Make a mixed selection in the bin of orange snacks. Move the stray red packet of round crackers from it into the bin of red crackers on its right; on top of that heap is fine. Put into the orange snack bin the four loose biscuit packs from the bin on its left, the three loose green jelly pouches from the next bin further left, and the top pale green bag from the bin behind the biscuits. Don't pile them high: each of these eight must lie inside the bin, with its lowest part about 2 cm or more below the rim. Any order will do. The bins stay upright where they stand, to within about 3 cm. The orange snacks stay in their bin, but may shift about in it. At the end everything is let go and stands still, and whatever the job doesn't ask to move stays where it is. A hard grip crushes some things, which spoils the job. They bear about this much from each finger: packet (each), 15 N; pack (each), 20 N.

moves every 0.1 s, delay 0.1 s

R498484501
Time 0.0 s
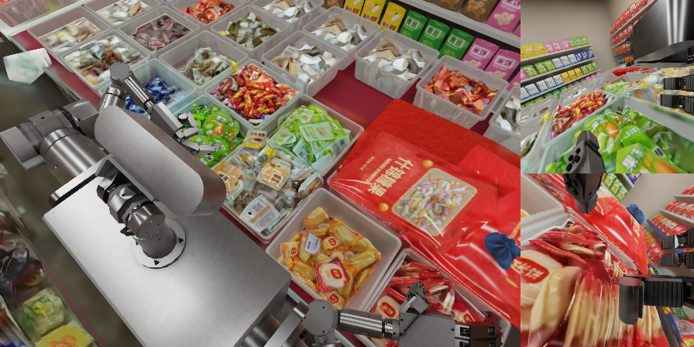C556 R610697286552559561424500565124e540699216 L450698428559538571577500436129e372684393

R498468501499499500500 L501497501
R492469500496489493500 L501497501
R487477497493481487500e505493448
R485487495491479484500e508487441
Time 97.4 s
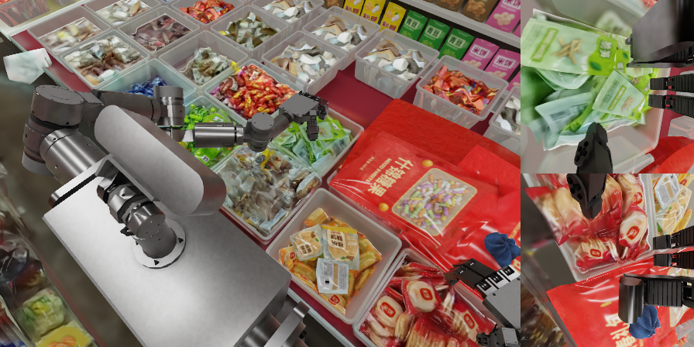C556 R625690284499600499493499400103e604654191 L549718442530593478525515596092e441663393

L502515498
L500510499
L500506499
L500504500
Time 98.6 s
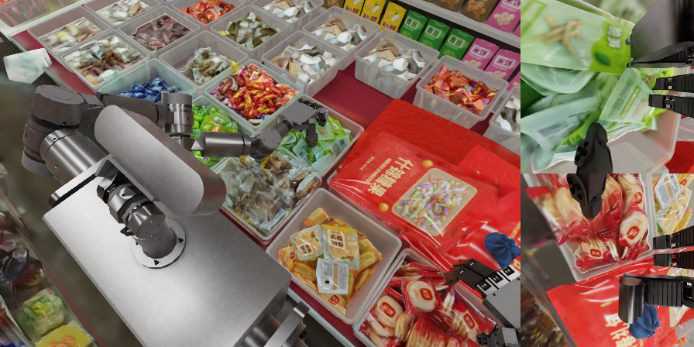C556 R625690284499600499493499400103e604654191 L550725442530593478526514595092e447662387

hold
hold
L501501498500500500495
L501502497499501501495
L502502496500502501493
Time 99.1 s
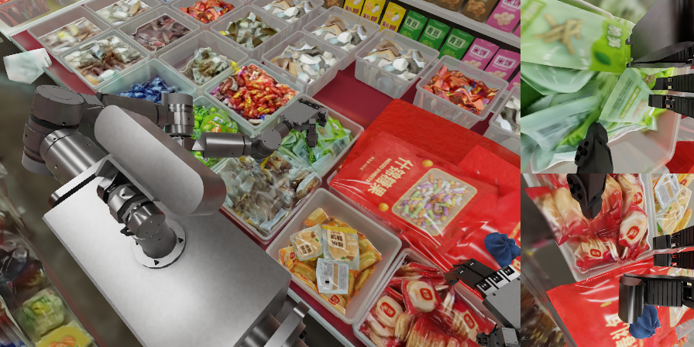C556 R625690284499600499493499400103e604654191 L551725441529593478527515595087e447662386

L501501495502503500493
L500501494504503501493
L501502493503503501493
L502501493503505501493
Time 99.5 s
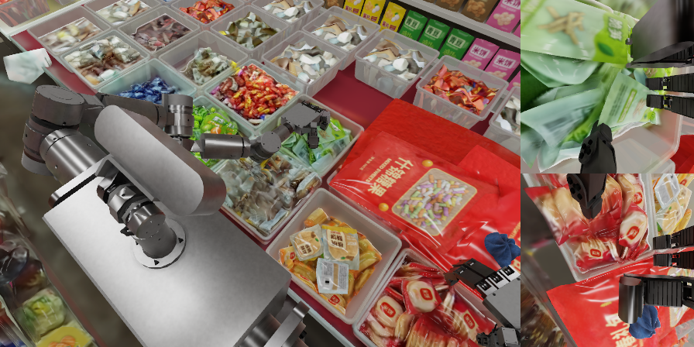C556 R625690284499600499493499400103e604654191 L551725439527594480530511595076e446663387

L501502494503505501493
L500502496501503501493
L500501499500501500493
L500500499500500499493
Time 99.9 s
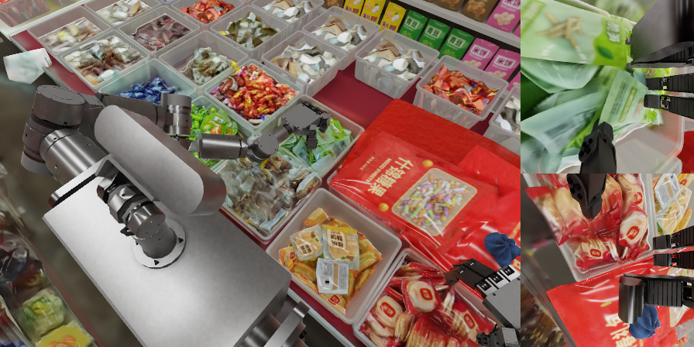C556 R625690284499600499493499400103e604654191 L551726438525595482534509594072e444664388

L501500498500500500495
L500501499500500500495
L500500499499500500507
hold
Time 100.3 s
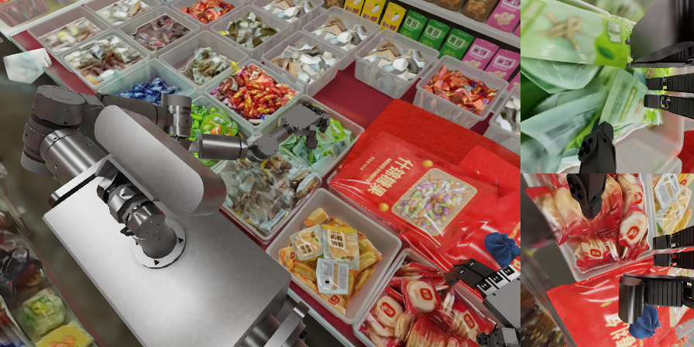C556 R625690284499600499493499400103e604654191 L551726438525595482534509594072e444664388

hold
hold
hold
L498499500499505502500
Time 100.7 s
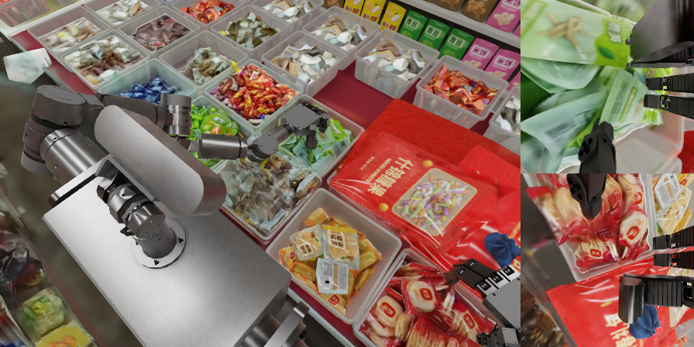C556 R625690284499600499493499400103e604654191 L551726438525595482534509594072e442664390

L496497500498510504500
L494496500497514504500
L492496501498516505500
L491496500500517506500
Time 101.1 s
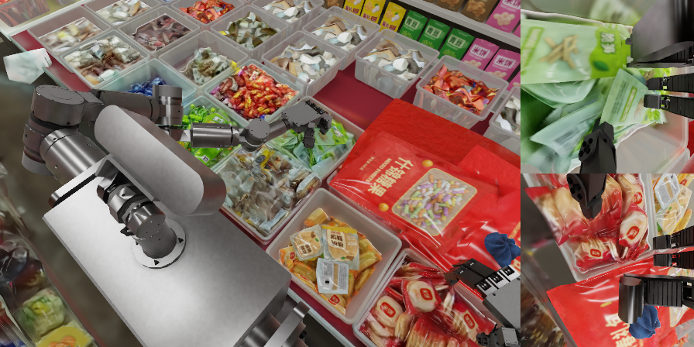C556 R625690284499600499493499400103e604654191 L549724437515596475551515585066e436662399

L490495500500518506493
L490496500501519506493
L489496501502520506493
L489497500503519506496
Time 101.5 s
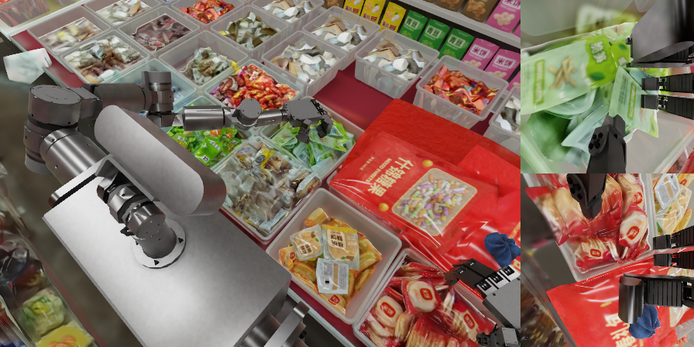C556 R625690284499600499493499400103e604654191 L546721435500596472571519567040e431659406

L489498500502517505495
L492498498502514503500
L493497498502512502500
L495496499501505502540
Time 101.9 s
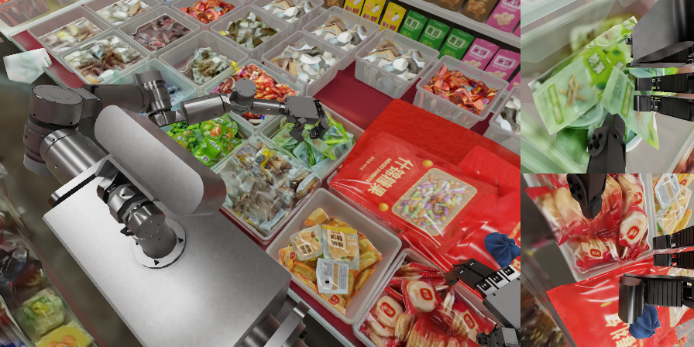C556 R625690284499600499493499400103e604654191 L542721435488597477583522551031e430659406

L496496501501497501540
L496497503502496501540
L495497502503497501526
L497498502502498501513
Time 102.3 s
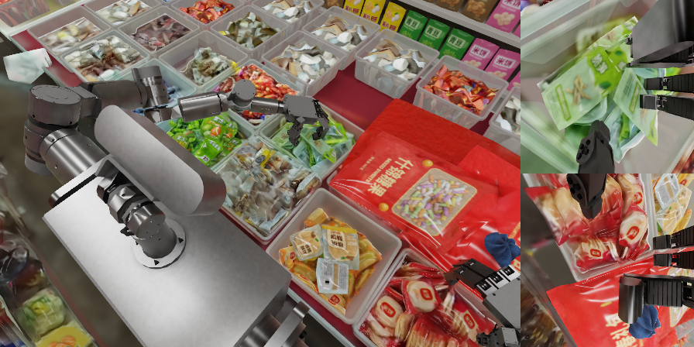C556 R625690284499600499493499400103e604654191 L541720434488596476580524555086e428657409

L498500503
hold
hold
hold
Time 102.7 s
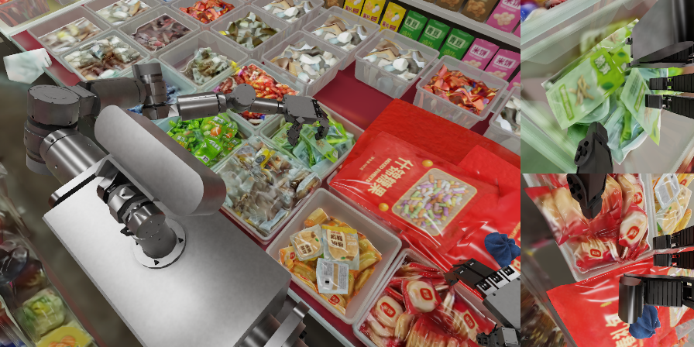C556 R625690284499600499493499400103e604654191 L540720434487596477580524555088e427656410

hold
hold
hold
hold
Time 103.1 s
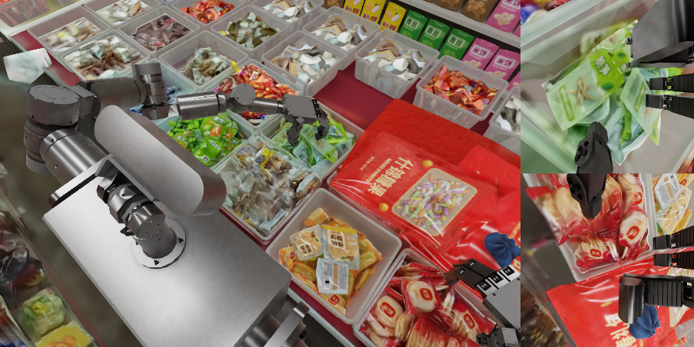C556 R625690284499600499493499400103e604654191 L540720435487597477580524555088e427656410

hold
hold
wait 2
L500496500501499499500
L501493500
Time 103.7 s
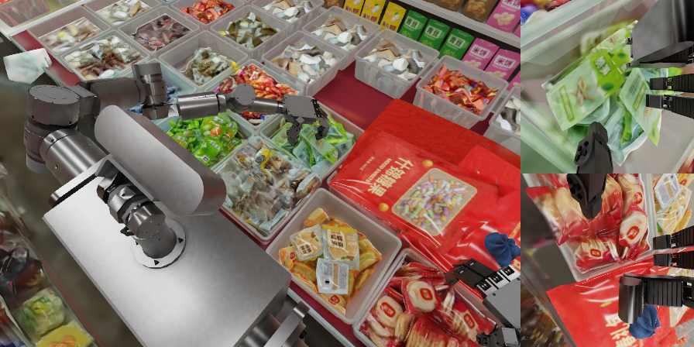C556 R625690284499600499493499400103e604654191 L540720435487597477579524556089e426656410

L502490501500496495500
L504488500499493490500
L503491500499493488500
L503494500499494489500
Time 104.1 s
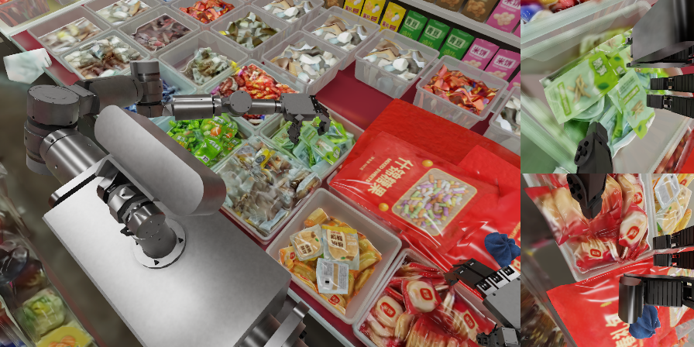C556 R625690284499600499493499400103e604654191 L542715434501597477577514562090e422659410

L503497500499493490500
L505498498500493491500
L507499498502490492500
L510498496504488493500
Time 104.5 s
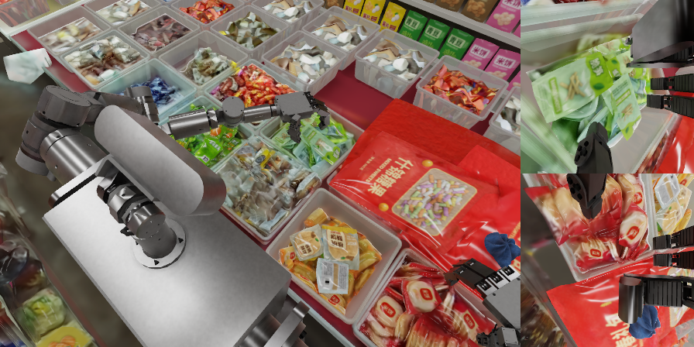C556 R625690284499600499493499400103e604654191 L543713436516597480570503571090e420672401

L511499497505488497500
L511500498506488501500
L511500498504489504500
L511501498504490507500
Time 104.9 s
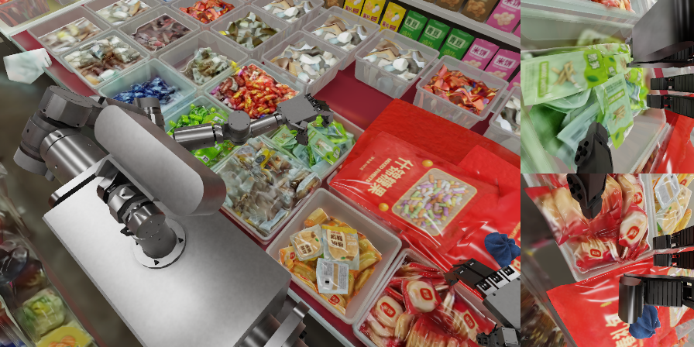C556 R625690284499600499493499400103e604654191 L547714435518598493557496582090e425673396

L509501498501493508500
L507501498498496509500
L503501500495499508500
L502500501493500506500
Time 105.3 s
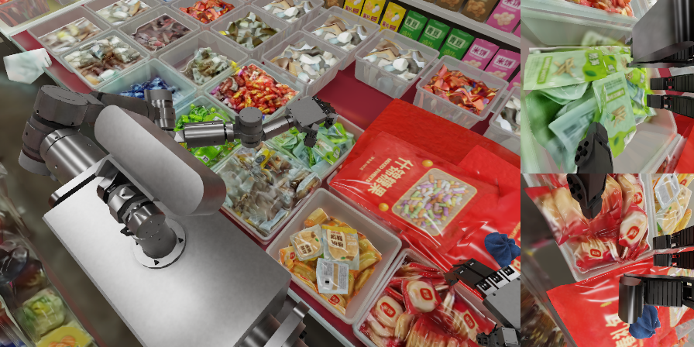C556 R625690284499600499493499400103e604654191 L550715435505600492551504586090e433666398

L501501502492501504500
L501501501491502503500
L505500500495499501500
L508498501498496500500
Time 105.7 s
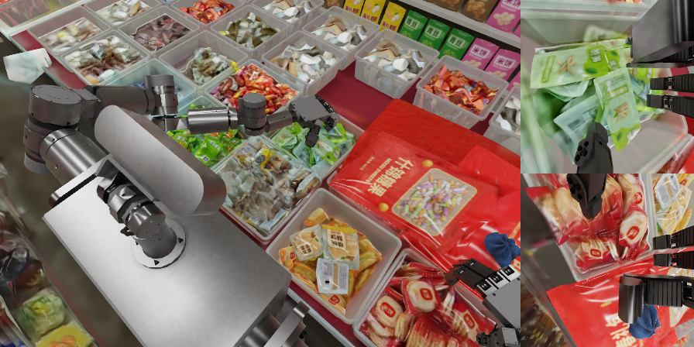C556 R625690284499600499493499400103e604654191 L550716435500599483552514584090e435659402

L505500499
L503500498
L501500500
hold
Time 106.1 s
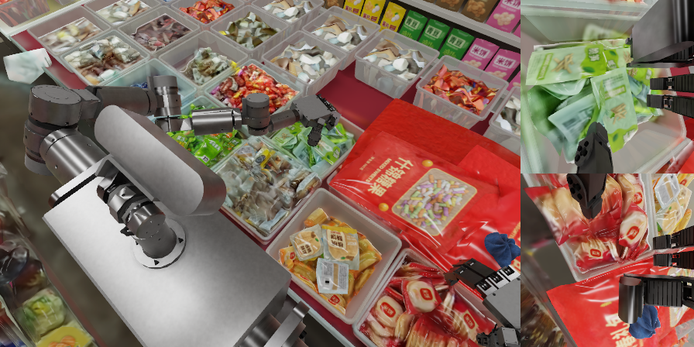C556 R625690284499600499493499400103e604654191 L552716436500598482549516586090e438659400

hold
hold
L500507499500500499500
L500514497500501498500
L500519497
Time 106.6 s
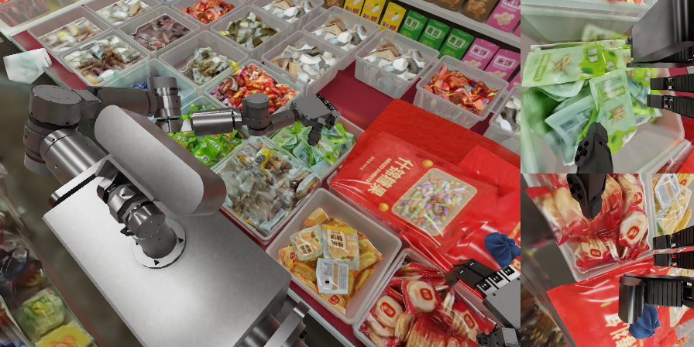C556 R625690284499600499493499400103e604654191 L552718435502598482550515585090e438661398

L500521498
L500517498
L500513499
L500507500
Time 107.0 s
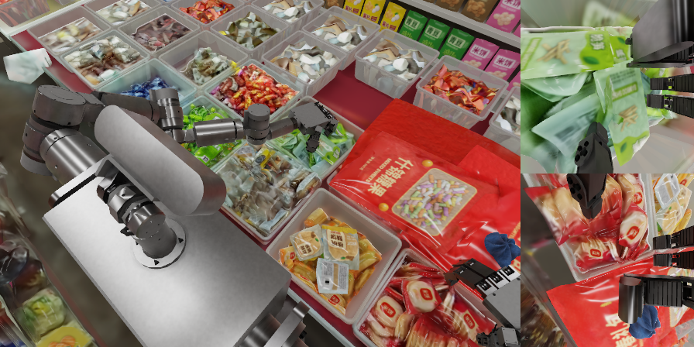C556 R625690284499600499493499400103e604654191 L552725435502598482550514585090e439665393

L500504499
L500503500
L500503500
L500503500
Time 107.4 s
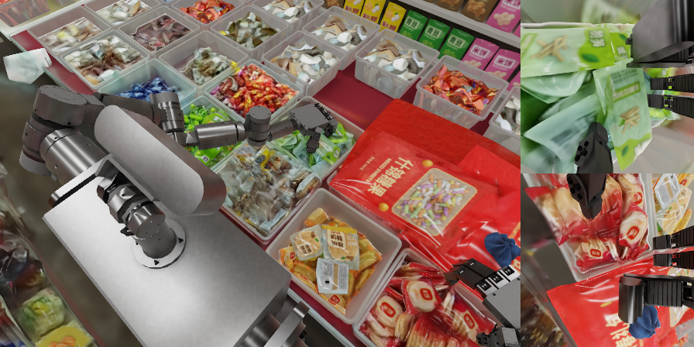C556 R625690284499600499493499400103e604654191 L552726435502598482550514585090e441666391

L500503500
L500503500
L500503500
L500502499
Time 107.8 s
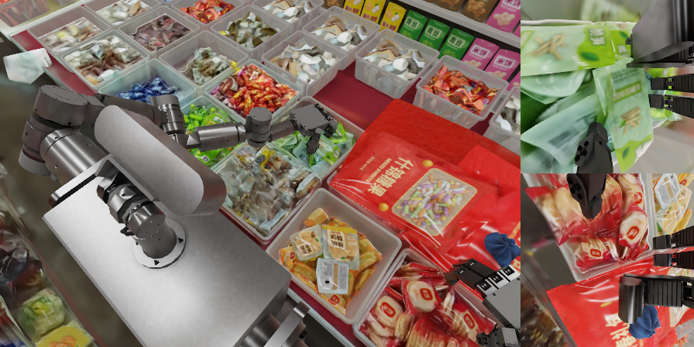C556 R625690284499600499493499400103e604654191 L552727435502598482550514585090e441667390

L499502499
L499502500
L500503500
L500503500
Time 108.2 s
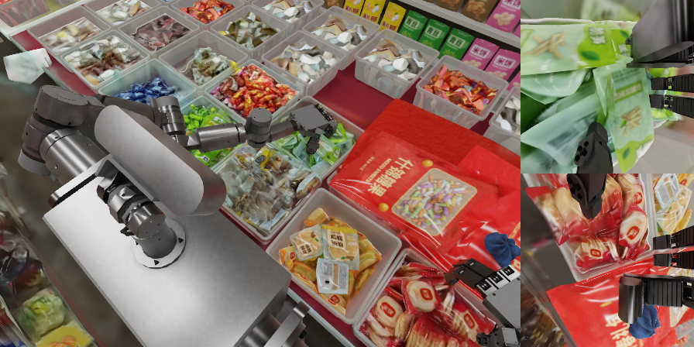C556 R625690284499600499493499400103e604654191 L552727435503598482550514585090e441667389

L500503499
L499502500
hold
hold
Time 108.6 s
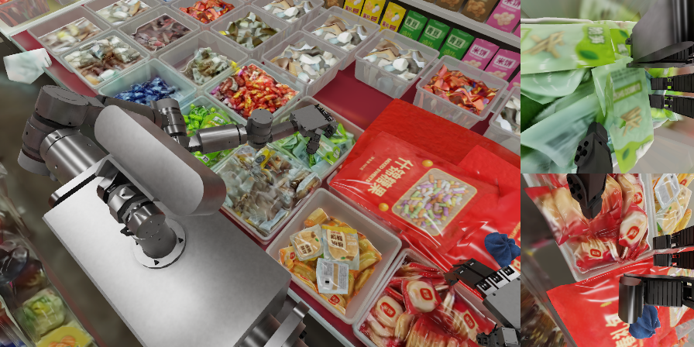C556 R625690284499600499493499400103e604654191 L553728435503599483550513585089e442668388

hold
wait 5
L500502498503501498495
L500503496506501497495
L498506497508501500491
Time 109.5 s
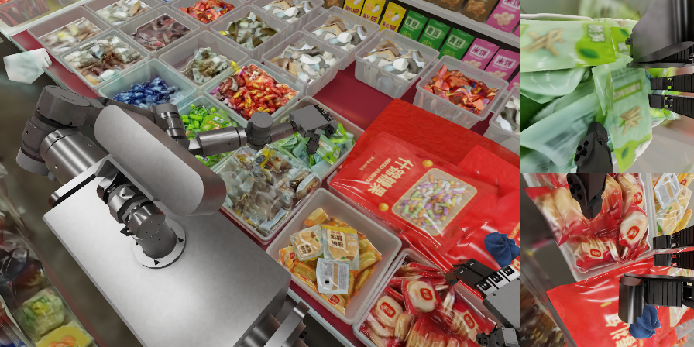C556 R625690284499600499493499400103e604654191 L553728434507599484551510586085e442669385

L500503499508501502491
L501502500506502502491
L502503499504502501491
L501502501503501501491
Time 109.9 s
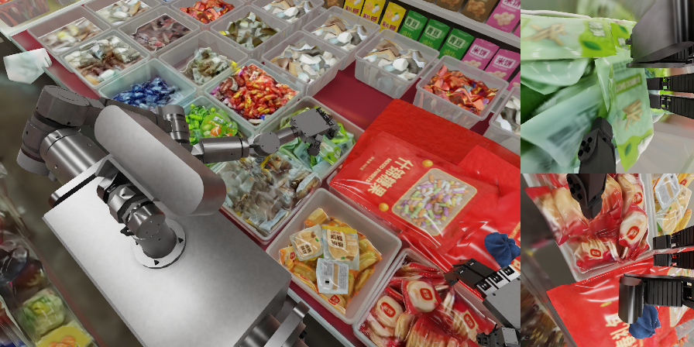C556 R625690284499600499493499400103e604654191 L555728433506599492553504585068e445668383

L500501501502501501491
L499502500501500501491
L499502500501500501491
L499501500500500501491
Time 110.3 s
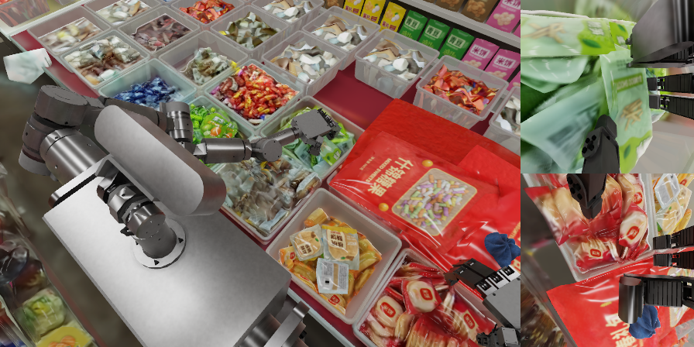C556 R625690284499600499493499400103e604654191 L555728433505600494553503585050e447666383

L499501501500500501492
L499502500499500500493
L499501500500500500495
L499501500500500500505
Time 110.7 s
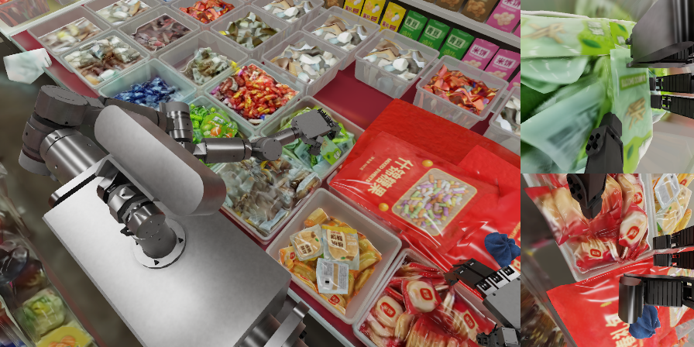C556 R625690284499600499493499400103e604654191 L555728433505600494553503584048e447666383

L499502500
L499502500
hold
hold
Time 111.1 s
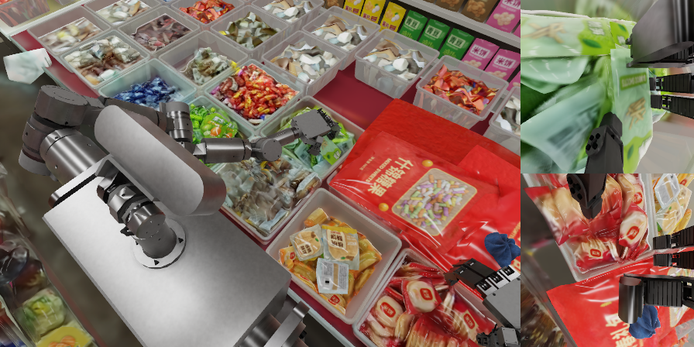C556 R625690284499600499493499400103e604654191 L555728433505600493553503584048e446667383

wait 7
L496501499
L493501498
L490504498
L491503497
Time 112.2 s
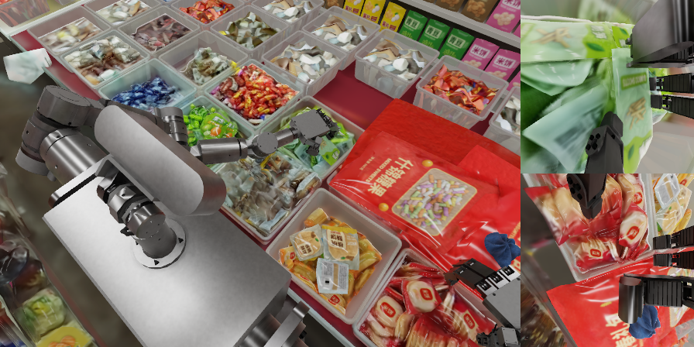C556 R625690284499600499493499400103e604654191 L553728432504600495554502584048e442671383

L494503498499500500540
L498503498499500500540
L499502500500500500537
L499502500500500500528
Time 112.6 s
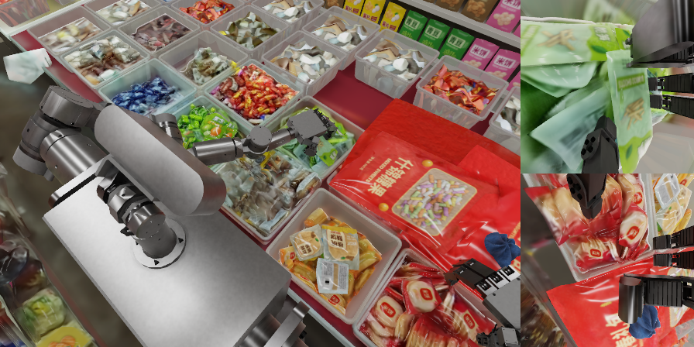C556 R625690284499600499493499400103e604654191 L551728432505600494553502585068e439675382

L499502500500500501519
L499502499500500501514
L500502499499500500513
L499502499500500500512
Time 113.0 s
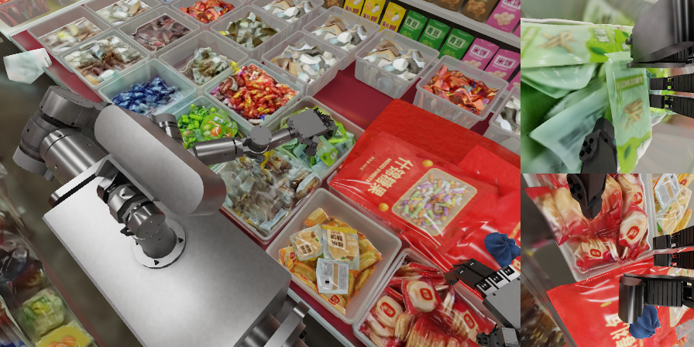C556 R625690284499600499493499400103e604654191 L551728433505600493553503585076e439674382

L499502499500500501512
L499503501502500504512
L499503502505500507512
L500502502506500508511
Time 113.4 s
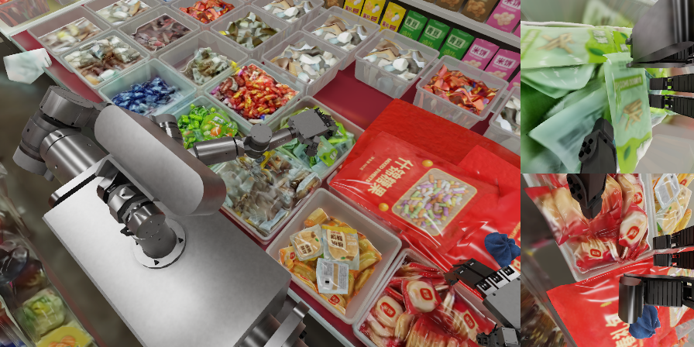C556 R625690284499600499493499400103e604654191 L552727433500600498553502585079e440674381

L500502502505500508510
L499502502503500505509
L498502501501500501509
L498503501500500501509
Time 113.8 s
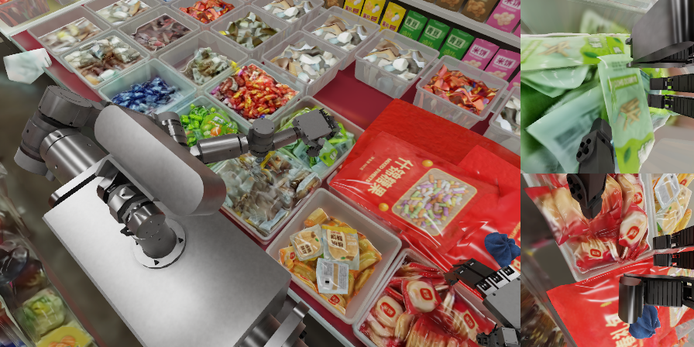C556 R625690284499600499493499400103e604654191 L553727433495600502553501585081e443672381

L498504501500500501509
L498503501501500501509
L497503501501500501508
L497503501501500501508
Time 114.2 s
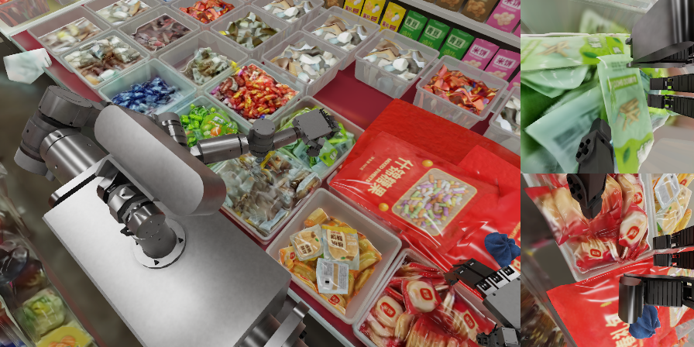C556 R625690284499600499493499400103e604654191 L553727433495600502553501585082e443672381

L497503500501500501508
L498503500500500501508
L498504501500500501508
L498503501501500501508
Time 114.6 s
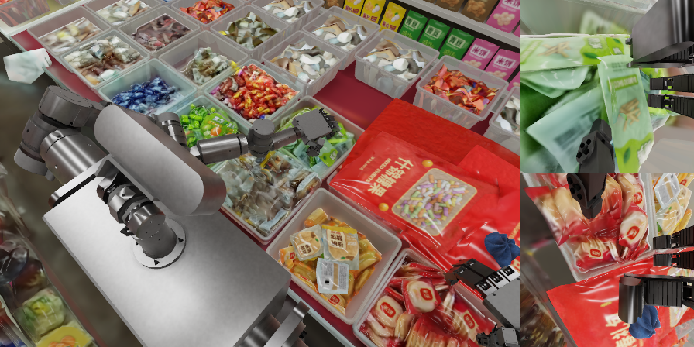C556 R625690284499600499493499400103e604654191 L553727433495600501553502585082e443672381

L497503501501500502508
L497504500500500502508
L498503500500500501508
L498503501501500501508
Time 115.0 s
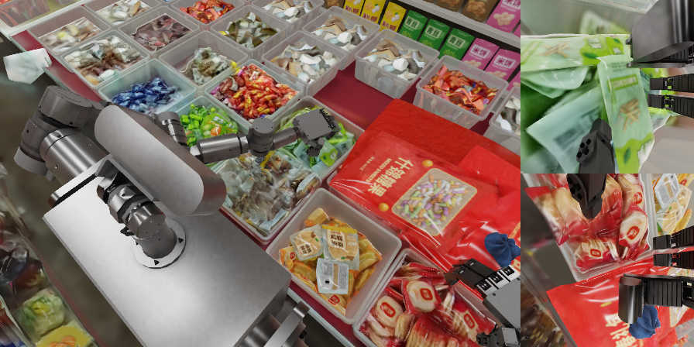C556 R625690284499600499493499400103e604654191 L553727433494600502553502585082e443672381

L497503501501500501508
L497503500500500501508
L498503500500500501508
L498503501500500501508
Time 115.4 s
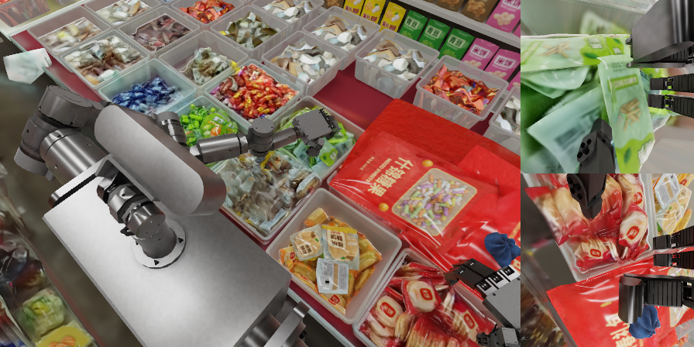C556 R625690284499600499493499400103e604654191 L552727433494600502553502585081e442672381

L498503501501500501508
L498503501501500501508
L498503501501500501508
L497503500500500501508
